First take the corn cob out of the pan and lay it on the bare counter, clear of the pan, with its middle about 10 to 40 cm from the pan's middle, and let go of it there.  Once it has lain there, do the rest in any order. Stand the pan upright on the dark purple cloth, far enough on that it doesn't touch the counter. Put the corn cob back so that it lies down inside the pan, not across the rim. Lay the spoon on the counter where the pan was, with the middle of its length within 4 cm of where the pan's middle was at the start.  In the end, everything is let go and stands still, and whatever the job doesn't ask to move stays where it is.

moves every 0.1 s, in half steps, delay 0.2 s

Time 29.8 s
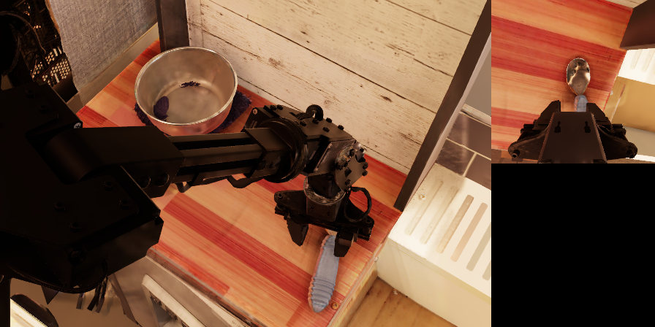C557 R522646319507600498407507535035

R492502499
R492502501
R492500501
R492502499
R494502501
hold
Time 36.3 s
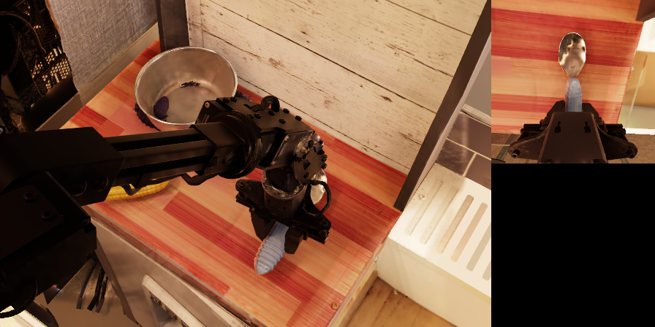C557 R509642319502600497415504553023

R468506521500508498490
R475514515500510498490
R479518512498510500490
R485514512498506498490
R487514509498504498490
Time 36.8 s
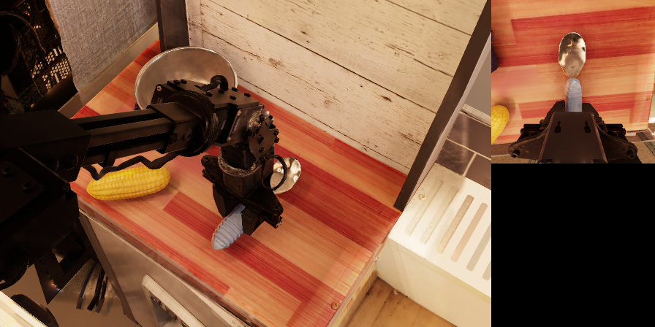C557 R501643324502600497424504565023

R489510509500504498490
R493510507
R494512505
R496514504
R496512502
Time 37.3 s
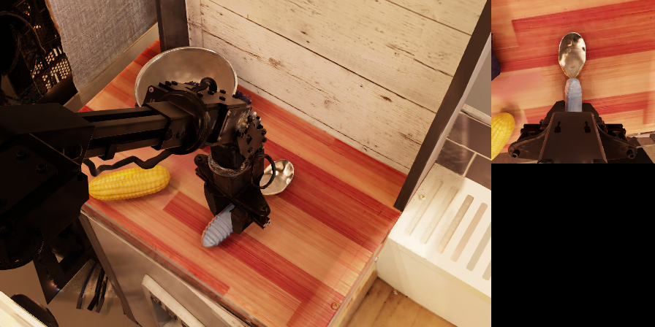C557 R499646326502600497427504569023

R498506502
hold
hold
hold
hold
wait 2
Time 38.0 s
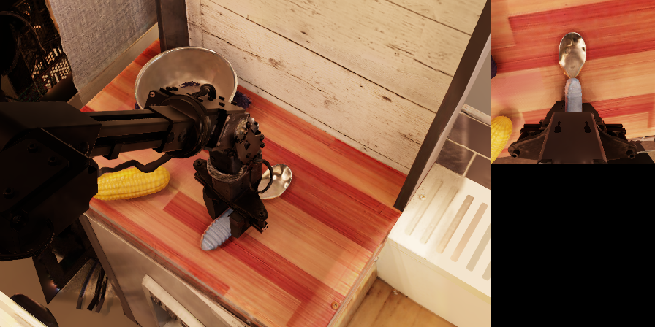C557 R498648326502600497428504569023

hold
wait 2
R500500502500500500525
R500500500500500502525
R498500498498500502520
hold
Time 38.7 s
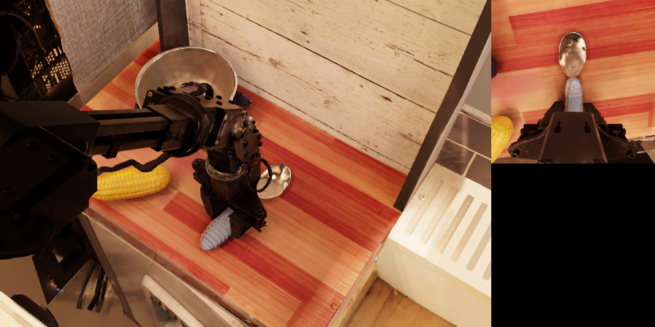C557 R498648326503600496427505569035

hold
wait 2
R497470508504502500500
R492442517506504497500
R472442517506518499500
R456450519506532499500
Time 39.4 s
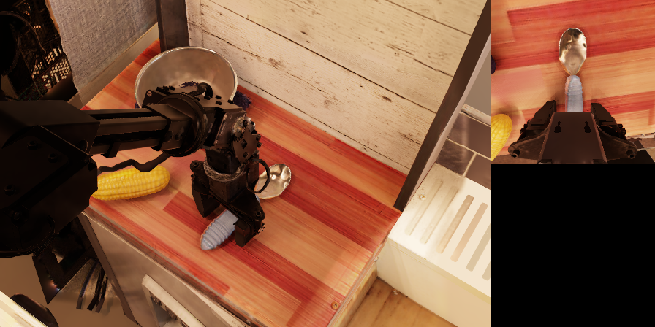C557 R497647325501600494427505569047

R441466516504534502500
R435476515502532502500
R433480517502530502500
R435484517502530504500
R457490510500516504500
